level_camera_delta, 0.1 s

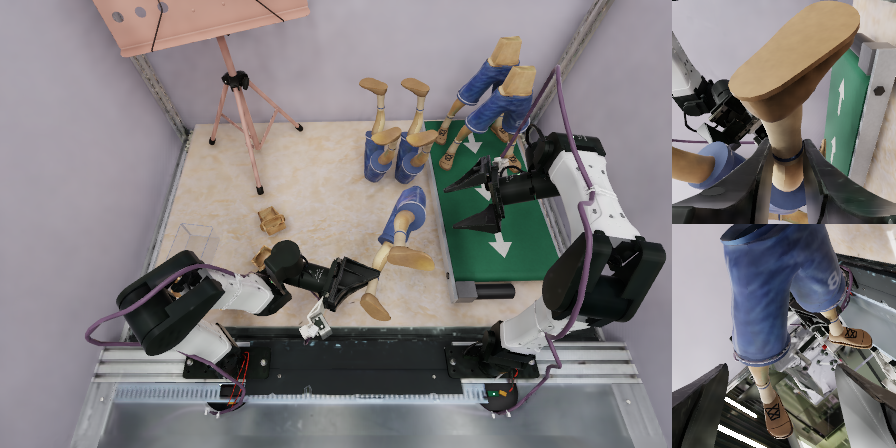R 221 599 379, -87 47 12, 32 74 -60, 80. L 52 684 258, 95 0 -31, 1 100 0, 20. Camera 860, -3 87 50, 100 4 0

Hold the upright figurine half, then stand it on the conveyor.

R492499511501502499512 L500500500500500500480
